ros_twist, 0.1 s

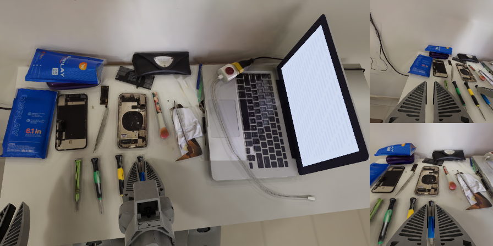R 463 13 21, 74 7 -67, 6 -100 -4, 15. L 387 240 95, 88 -8 -46, 1 -98 17, 17. Camera 369 -2 609, 32 -16 -93, -10 -99 13

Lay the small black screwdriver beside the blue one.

right_twist: {linear: {x: 0.009, y: -0.018, z: 0.102}, angular: {x: 0.00, y: 0.00, z: 0.00}}
right_gripper: {position: 0.015}
left_twist: {linear: {x: 0.000, y: 0.000, z: 0.000}, angular: {x: 0.00, y: 0.00, z: 0.00}}
left_gripper: {position: 0.018}
